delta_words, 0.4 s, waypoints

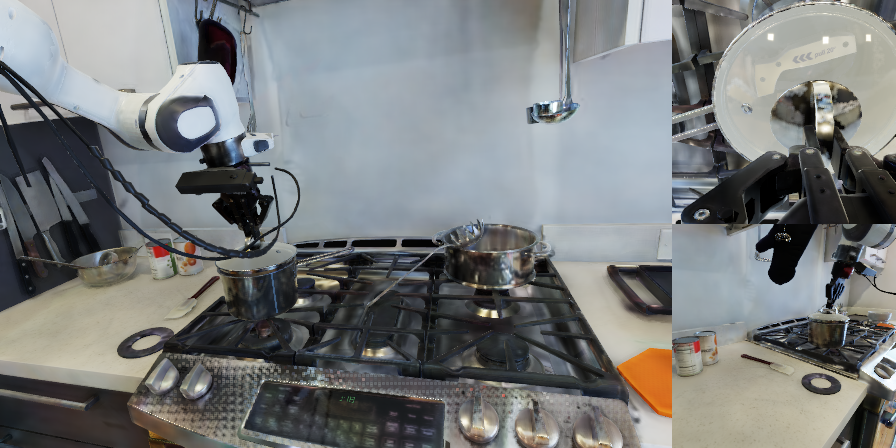R -200 225 806, 7 97 25, -96 0 28, 14. Camera 438, -3 26 96, 100 10 0

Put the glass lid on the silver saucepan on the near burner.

R left 2 down 4 near 1 tipaway 0 close 14
